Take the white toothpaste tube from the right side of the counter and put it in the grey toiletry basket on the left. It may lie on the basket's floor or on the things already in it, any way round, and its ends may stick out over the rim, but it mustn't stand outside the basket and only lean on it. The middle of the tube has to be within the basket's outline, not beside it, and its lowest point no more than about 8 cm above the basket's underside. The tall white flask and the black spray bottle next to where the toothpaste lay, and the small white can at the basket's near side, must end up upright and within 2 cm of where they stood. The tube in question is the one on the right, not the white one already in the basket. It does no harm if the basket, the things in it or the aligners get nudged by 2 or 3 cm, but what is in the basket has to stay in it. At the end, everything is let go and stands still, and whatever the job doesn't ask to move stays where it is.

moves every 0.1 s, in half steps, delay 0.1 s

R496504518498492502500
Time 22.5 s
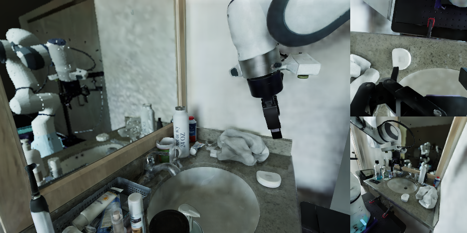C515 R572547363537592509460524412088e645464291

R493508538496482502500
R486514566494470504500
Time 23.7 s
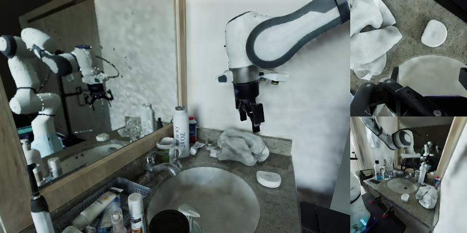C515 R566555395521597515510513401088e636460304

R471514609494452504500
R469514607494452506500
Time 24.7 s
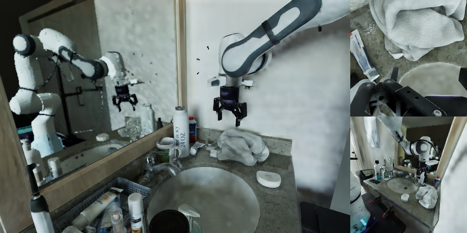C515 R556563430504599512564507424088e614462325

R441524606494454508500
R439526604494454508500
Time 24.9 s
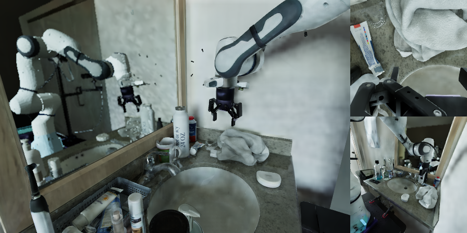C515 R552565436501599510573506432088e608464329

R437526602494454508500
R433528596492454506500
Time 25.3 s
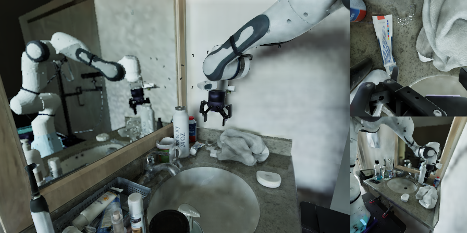C515 R546569447496600508584508447088e599470338

R447516555494472504500
R451512545494476504500
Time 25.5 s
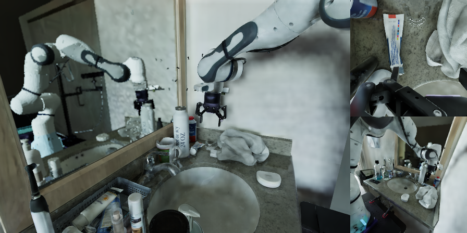C515 R542571451495600506589508454088e595474342

R455506539494478504500
R459506535494480506500
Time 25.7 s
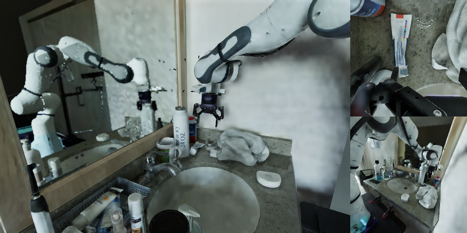C515 R538573454494600505591507460088e593477346

R469502529494486504500
R473502525494490504500
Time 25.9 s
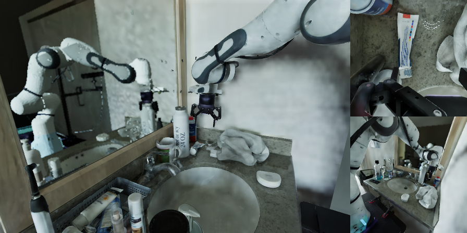C515 R537573456493600504593507463088e592478348

R475500521496494504500
R474500519496496504500
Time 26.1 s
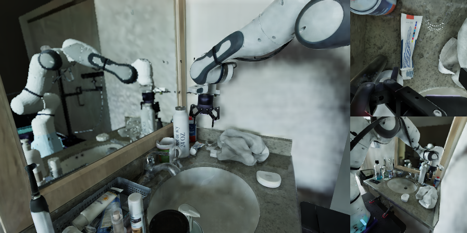C515 R535574457493600503593507465088e591480349

R474502519496496504500
R474502517496498504500
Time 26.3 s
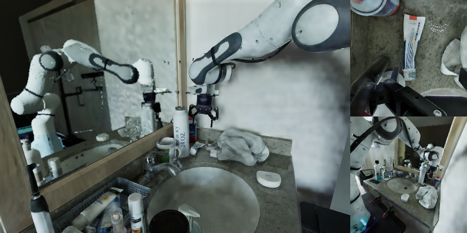C515 R534575458493600503593507465088e590482351

R476502517
R482500514
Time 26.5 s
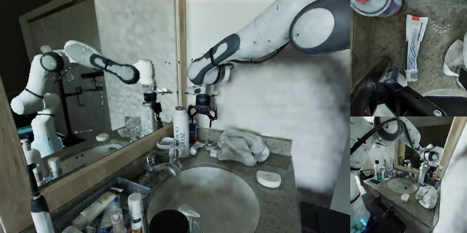C515 R533575459493600503594507465088e589482351

R486498510
R490494508
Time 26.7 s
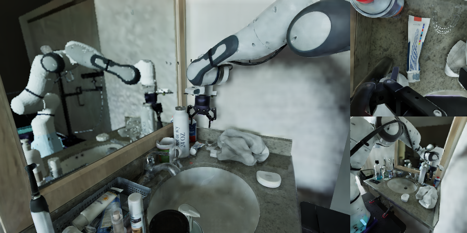C515 R532575459493600503594507466088e588483352

R490494504
R490494504
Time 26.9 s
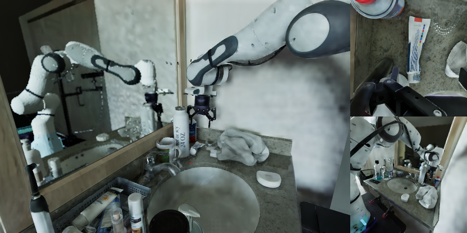C515 R532576460493600503594507465088e588484352

R490494502
R494496504
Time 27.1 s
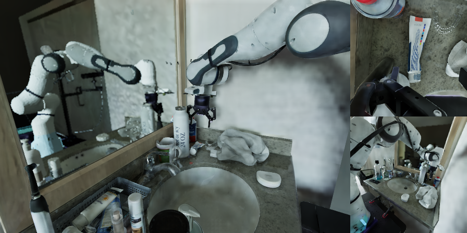C515 R532575460493600502593508465088e588484352

R496498504
hold
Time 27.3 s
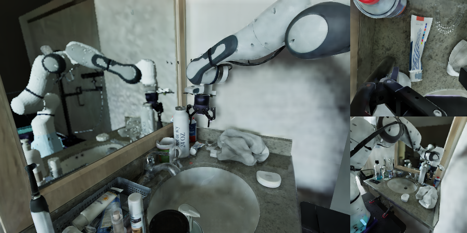C515 R531575460492600502593508465088e588484353

hold
hold
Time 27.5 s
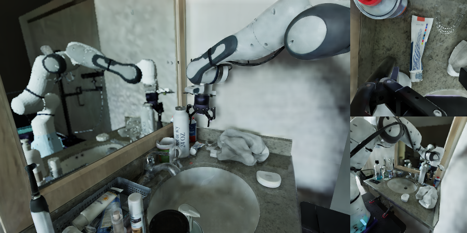C515 R531575460491600501593508465088e588484353

hold
hold
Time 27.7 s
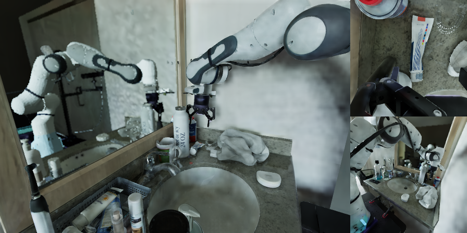C515 R531575460491600501594508466088e588485354

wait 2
R496518494500502506462
R490536492498506510462
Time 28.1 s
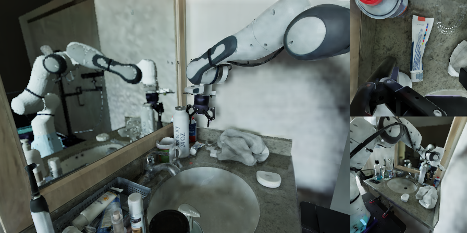C515 R531575460491600501594509466086e588485354

R484562488496510518465
R482584486495512522476
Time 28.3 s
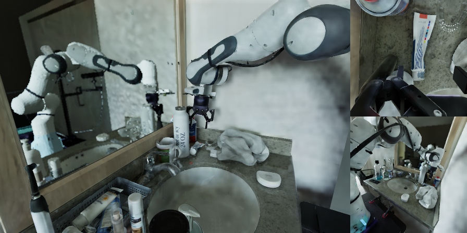C515 R529577459489599500593511464070e588485354

R484598488497512522486
R488598490497512520500
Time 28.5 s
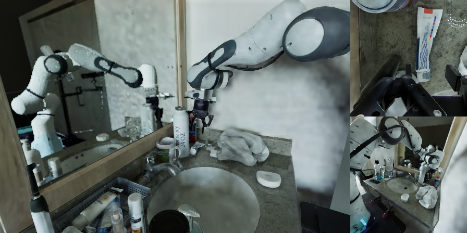C515 R527585458481598498590516461050e588486355

R494572492500510514500
R496560494502506508500
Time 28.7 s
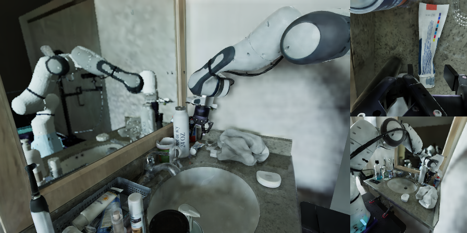C515 R526590458478597497589519459050e588487357

R498548494504504504500
R496542494
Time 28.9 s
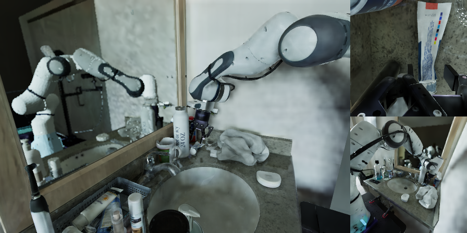C515 R526595458476597496588520457050e588489358

R498540496
R500532498
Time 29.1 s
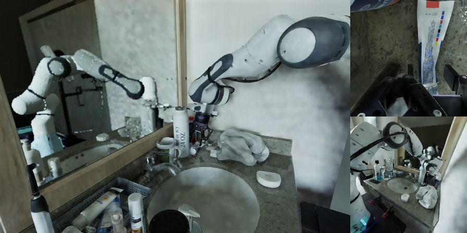C515 R525598457476597497588520457050e587490358

R502528500
R504524500
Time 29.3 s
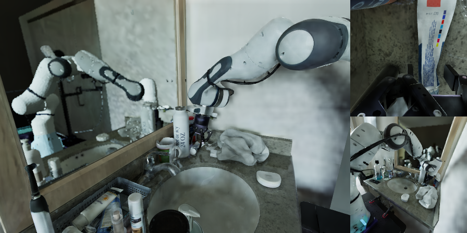C515 R525600457476597497588520457050e587491359

R502524500
R502524500
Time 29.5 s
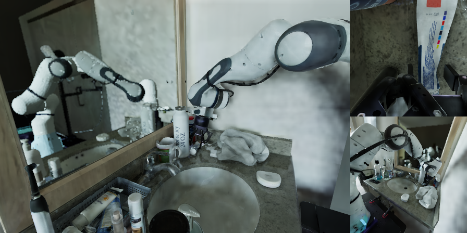C515 R525601457476597497588520457050e587491359

R502524500
R502524500
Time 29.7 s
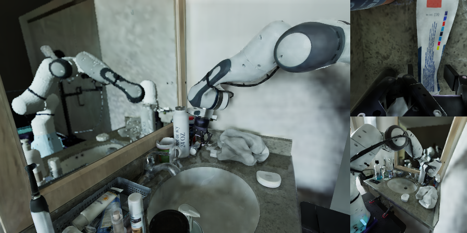C515 R525603457476597497588520457050e586492360

R502518500
R504512500
